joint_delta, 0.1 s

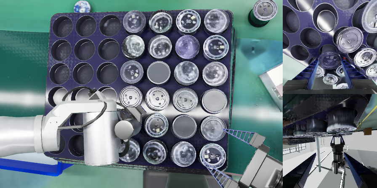R joints 36 -28 -2 -134 -102 55 7, 208 -85 212, 46 83 -31, -87 49 3, 96. L joints -87 67 -90 -129 79 70 -38, 262 157 142, 3 4 -100, 66 -75 0, 72. Camera 299 -1 901, 7 16 -98, 0 -99 -16

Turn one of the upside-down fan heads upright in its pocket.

R500500500500500500500499 L508500500521514488529496
